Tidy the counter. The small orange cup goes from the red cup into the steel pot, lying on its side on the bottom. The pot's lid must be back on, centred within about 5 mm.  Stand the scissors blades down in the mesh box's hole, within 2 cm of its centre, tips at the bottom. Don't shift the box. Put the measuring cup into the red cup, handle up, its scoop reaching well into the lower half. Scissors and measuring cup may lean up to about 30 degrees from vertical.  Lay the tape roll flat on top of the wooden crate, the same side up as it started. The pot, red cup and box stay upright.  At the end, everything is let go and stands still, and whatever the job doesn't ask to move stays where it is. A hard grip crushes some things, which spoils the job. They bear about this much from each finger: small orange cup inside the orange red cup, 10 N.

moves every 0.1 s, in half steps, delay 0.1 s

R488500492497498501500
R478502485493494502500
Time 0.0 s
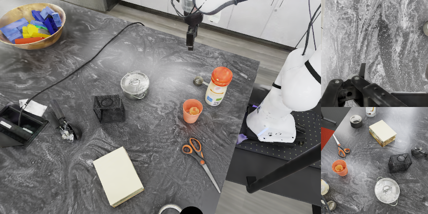C558 R533659431511599501474503404088e623559369

R451504470492488504500
R429504459494482505500
R428504463496482505500
R420504462498482506460
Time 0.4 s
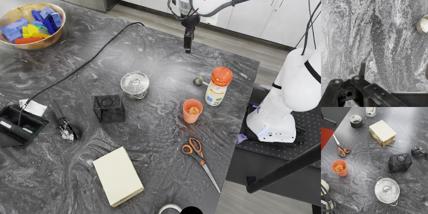C558 R528660426510600499478501402088e621559370

R414504461498480506460
R406504458498478506460
R422502467498482506460
R419504464498482506460
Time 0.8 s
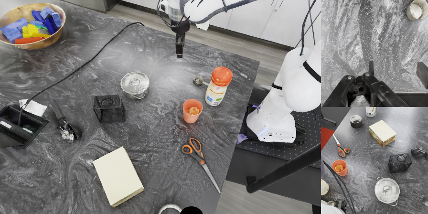C558 R518661419508600500487501401062e616559371

R417504464498480506460
R409504457498478506468
R421502465499482504477
R417504464498482506487
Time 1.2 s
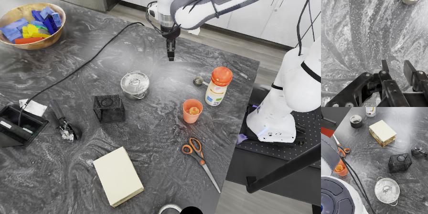C558 R508662413506600501496501400025e610559371

R413504462498480506500
R407504456496478505500
R421504465496482505500
R418504462496482505500
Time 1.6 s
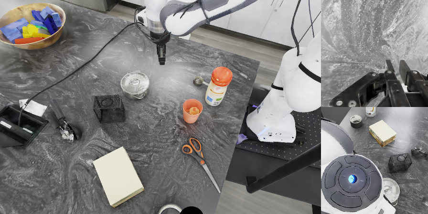C558 R497663407505600501505501400017e603560372

R414504461496480505500
R407504456498478506500
R418504462498482506500
R425504466496482505500
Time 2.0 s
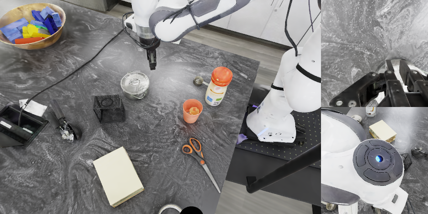C558 R487664401503600502514501401017e597562372

R433504473496484505500
R438502477496486505500
R444500478497488503500
R452500481497490503500
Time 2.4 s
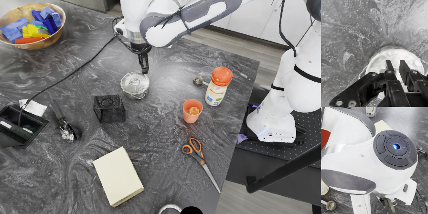C558 R480665397502600502521501402017e591563372

R459498483497492503500
R465498485497492503500
R467498485497492503500
R469498486497492503500
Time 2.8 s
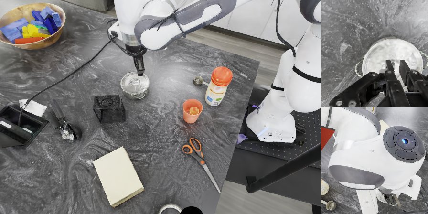C558 R476665395501600502524501403017e588564373

R469498486497494503500
R471498487497494503500
R476498490497494503500
R479498493497496501500
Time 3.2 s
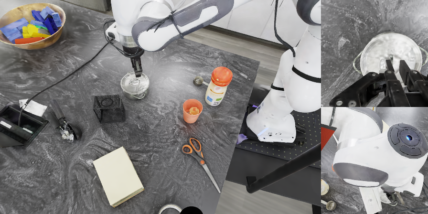C558 R473665393501600502526502403017e586565372

R483496495
R485496495
R487496494
R489496495
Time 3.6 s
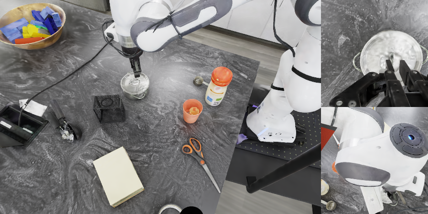C558 R472665393500600502526502403017e586565373

R491496495
R493498496
hold
hold
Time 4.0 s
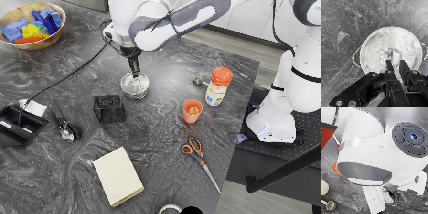C558 R471665393500600501527501404017e585566373

hold
R504500501
R504498499
R504498499
R504498501
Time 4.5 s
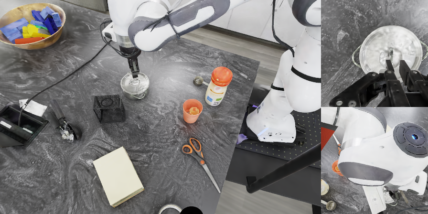C558 R470665392500600501527501404017e584566373

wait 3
R502502501
R502506501
R500514500
R498520499
R496530499499498502500
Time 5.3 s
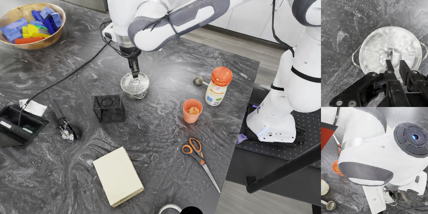C558 R471665392500600501527500404017e584566373

R494538498
R492542500
R488544498
R488542498
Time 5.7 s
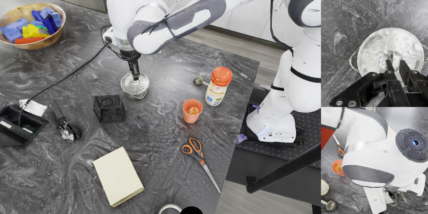C558 R471669392502600500528499404017e582567373

R490538499
R492532500
R492528498
R494522498
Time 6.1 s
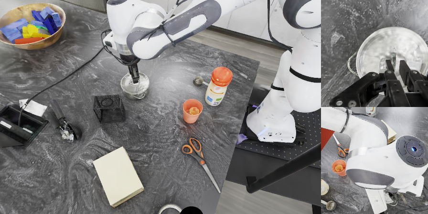C558 R470674392502600500528499404017e580568373

R494518498
R494514498
R494512498
R494510498
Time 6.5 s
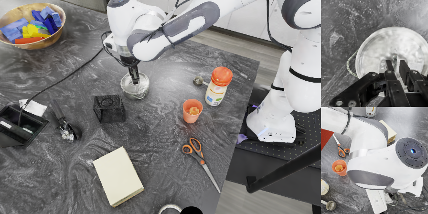C558 R470675392502600500528499404017e580568373

R494510498
R499510497501498504483
R503510499499498502483
R507510498500500500486
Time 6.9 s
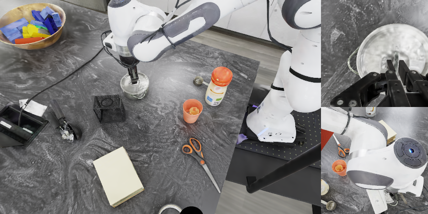C558 R469675392500600500528500404010e580568373

R509510499500500500494
R509510499501500498494
R509510499501500498494
R509510499
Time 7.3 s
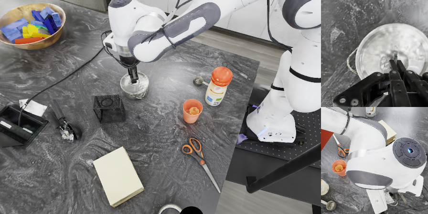C558 R468675392499600500528501404006e580568373

R509510499
R509510499
R509510499
R509504499
R509500499
R509488499
R509478499
R514458496
R518440495
R542426488
R562418482
R586430472
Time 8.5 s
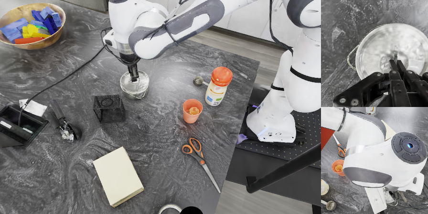C558 R470671391498600500529501404006e583567373

R602444467
R602460467
R607480466
R607496466
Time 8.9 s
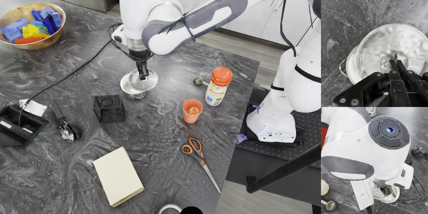C558 R480665387499600500530500405006e594562371

R602506469
R591524472
R582536473501506503494
R568538477501506504494
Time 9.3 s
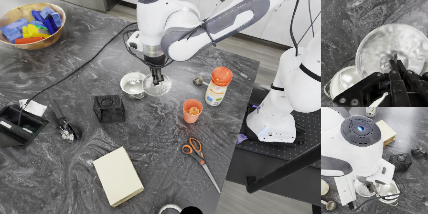C558 R494668383501600500531499405006e604560369

R554548481501506504494
R540546485501504504494
R531544489
R518536491
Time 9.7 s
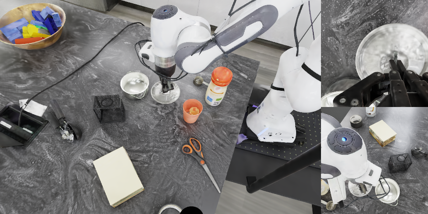C558 R502678380501600500531499405006e608559368

R508528494
R501520496
R497516497
R493510496
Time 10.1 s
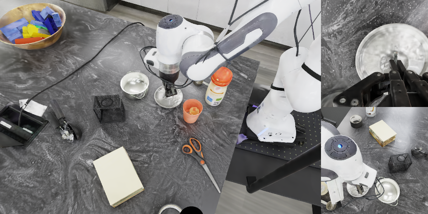C558 R505684380500600500531500405006e608559368

R490508497
R489508496
R489510496
R490510497
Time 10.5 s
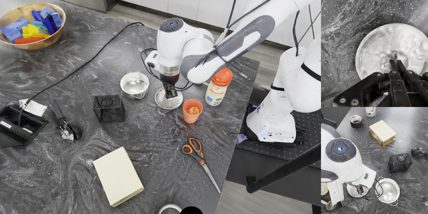C558 R505686380500600500531500405006e607559368

R490506497
R490504497
R489498496
R490498497
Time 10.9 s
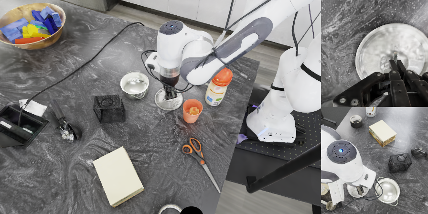C558 R505688380500600500531500405006e606560368

R490498497500506500514
R490498497500506500511
R490498497500504500511
R490498497500504500508
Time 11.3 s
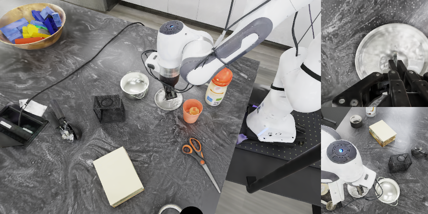C558 R505688379500600500530500405012e606560368

R492498500
R492498500
R492498500
R494498500
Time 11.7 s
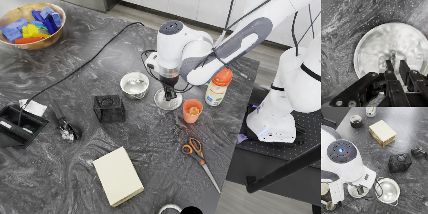C558 R505688379500600500528500404017e605560368

R496498499
hold
hold
hold
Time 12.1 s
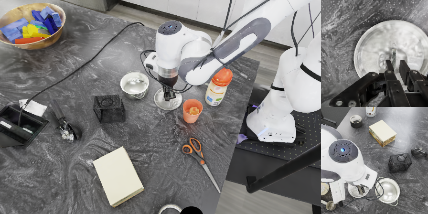C558 R504688379499600500528500404017e605560368

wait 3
R502494501
R502488501
R502474501500496500500
R504460499
R511442497501486498500
R516426495501476498500
R524416491501462498500
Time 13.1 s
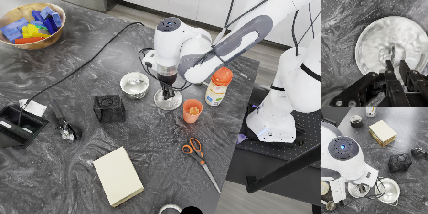C558 R503684379499600500530500405017e606559368

R529412488501454498500
R534414484501448498500
R540416479500444500500
R546424474500442500500
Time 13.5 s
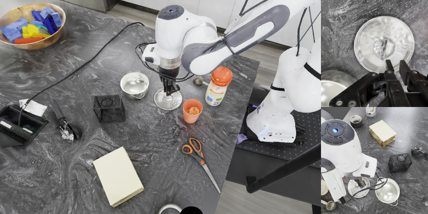C558 R504673376499600500549500413017e614559367

R551428470500440500500
R559440466501440498500
R564448461501442498500
R569464459500442500500
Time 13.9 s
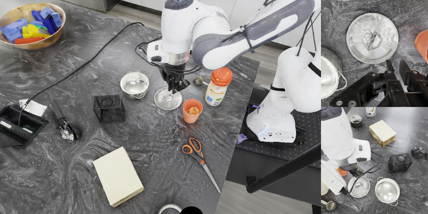C558 R509663370500600500571500430017e623559366

R574478458500442500500
R561488473500456500500
R558500476500460500500
R554508481500462500500
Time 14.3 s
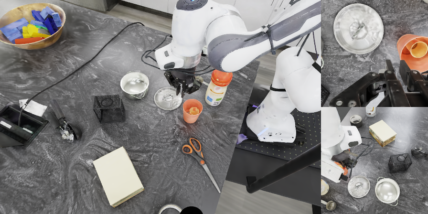C558 R516659363500600500586500450017e631560367

R552512481500462500500
R542510488500472500500
R536510492499476502500
R531510495499478502500
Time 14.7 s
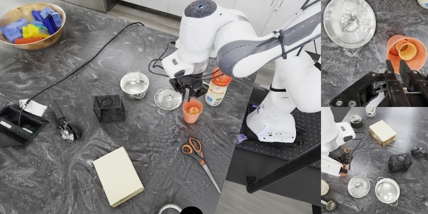C558 R521661359501600500593499463017e635561367

R526512496499478502500
R525512495499480502500
R520510496499480504500
R518512497499482504500
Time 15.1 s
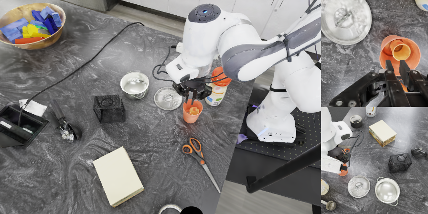C558 R524662357502600500596498471017e637561368

R517514499501482504500
R512512502500484506500
R509508505500488506500
R506504508500492506500
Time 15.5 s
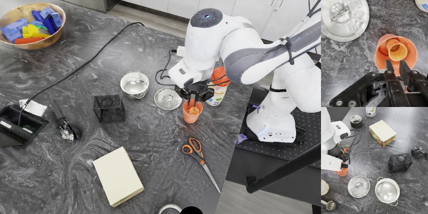C558 R526664356502600500597498477017e638561368

R505502510500494506500
R503500509500494506500
R503502509501494504500
R504500508499494504500
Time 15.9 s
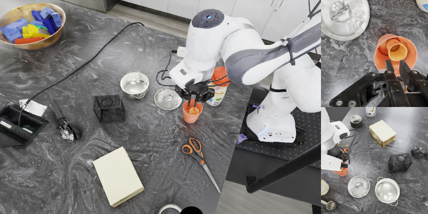C558 R526664356501600500598499478017e638561368

R504500508
R503500505
hold
hold
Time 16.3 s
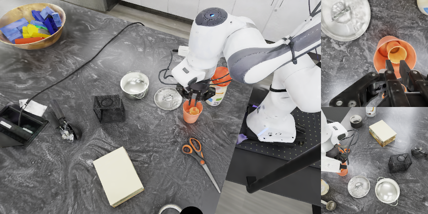C558 R526664357500600499598500480017e640562369

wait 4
R498504499
R498508499501502498500
R497518501501504498500
R497526501501506498500
R497536501500508500500
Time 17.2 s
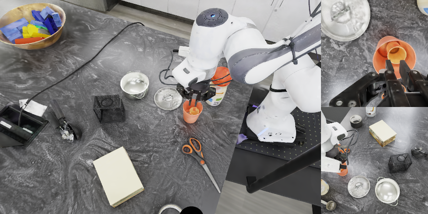C558 R527665357499600499598500480017e640562369

R497544501501510498500
R497546501501512498500
R497546501501512498500
R497542503501512498500
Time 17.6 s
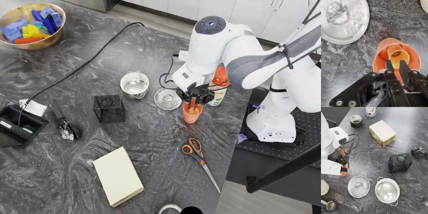C558 R527671357499600499598501478017e638561369

R497538503501510498500
R497526503501508498500
R497522503500508500500
R497520503500506500500
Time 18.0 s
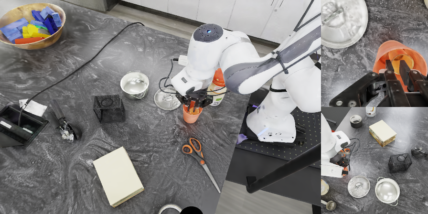C558 R527676357500600499597500477017e635561369

R497518501500506500500
R497516501501506498500
R497510501501506498500
R497508501501506498500
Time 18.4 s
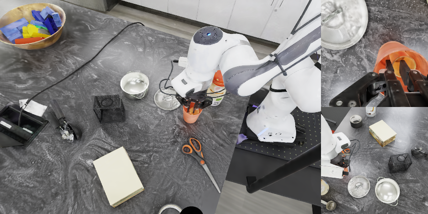C558 R527677357499600499597501477017e634560369

R497506501501506498490
R497504501500506500490
R497504501500506500493
R497504501
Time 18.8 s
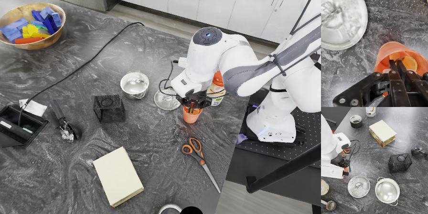C558 R527678357499600499597500476007e634560369

R499504502
hold
hold
hold
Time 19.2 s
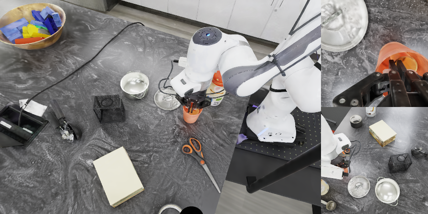C558 R526678357499600499597501474007e634560368

hold
hold
R501506498
R501510498
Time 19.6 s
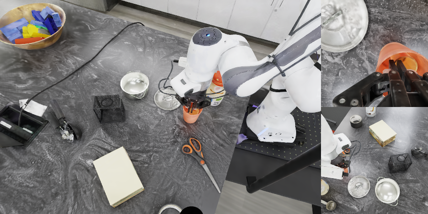C558 R526678358499600500597501474007e634560368

R501512498
R503516499
R503516499
R504514499
R505514497
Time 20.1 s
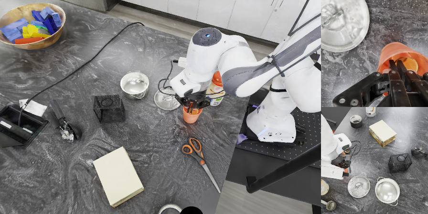C558 R526678358498600500597501474007e633560368

R507514498
R507514498
R507514498
R507514498
R507514498
R507508498
R507502498
R507488498
R507474498
R507452498
R507430498
R507404498
R507390498
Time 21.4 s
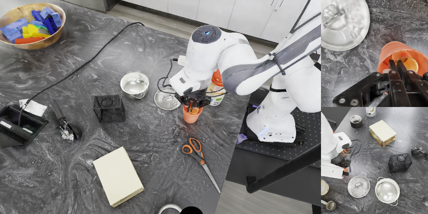C558 R525675358499600500597501474007e634561368

R502382501503498499500
R498380506505494497500
R480390517514488496500
R466402529521480494500
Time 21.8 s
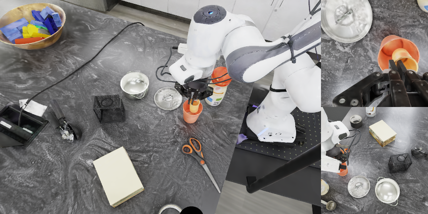C558 R525663357499600500597501474007e639562368

R445424542530472492500
R430442549535468490500
R436462543529472488500
R429472545529472488500
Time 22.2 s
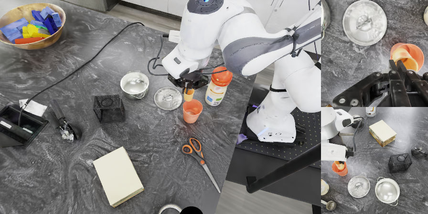C558 R517651362498599513599504486007e635561367

R423476551533470489500
R435474547530472492500
R431478548531472495500
R424478550533470496500
